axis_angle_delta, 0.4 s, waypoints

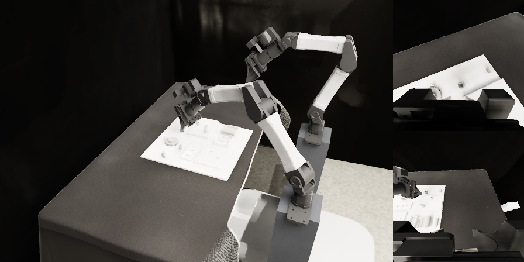R 331 -251 218, 73 0 -68, -1 -100 -1, 74. L 546 22 54, 63 -26 -73, -40 -92 -2, 36. Camera 22 1153 819, 33 -78 -53, -92 -39 0

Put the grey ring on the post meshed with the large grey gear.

right position: 0.0 0.0 0.0; rotation: 0.30 0.90 0.30 0.1
left position: 0.6 -1.0 0.6; rotation: -0.52 -0.83 -0.21 2.6; gripper: 3.6
